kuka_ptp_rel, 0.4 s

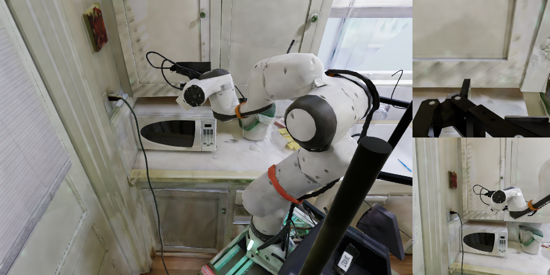R joints -2 -28 -3 -142 -94 146 -74, 553 -123 455, 72 -60 -34, -64 -77 0, 88. Camera -235 494 940, 60 -51 -62, -65 -76 0

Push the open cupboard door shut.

END
